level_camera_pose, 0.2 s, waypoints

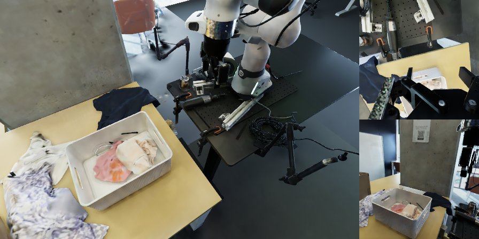R 107 428 493, 2 100 2, 32 2 -95, 88. Camera 868, 0 80 60, 100 0 0
R527607373502600502532502405088

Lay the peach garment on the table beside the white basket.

R507618369501600502539501408088
